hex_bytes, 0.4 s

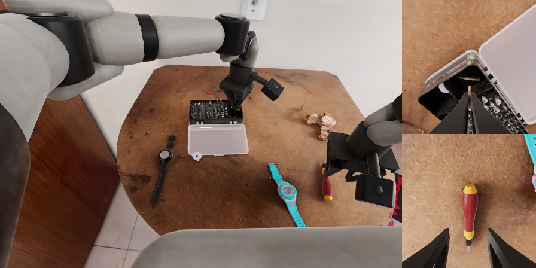R 293 382 228, 0 100 0, -95 0 31, 40. L 94 367 448, -1 100 0, -56 0 -83, 3. Base. Camera 443, -1 73 68, 100 2 0

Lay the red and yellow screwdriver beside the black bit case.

7D580F83E7EA7CF8239E58117E080981B803806FFF800800800
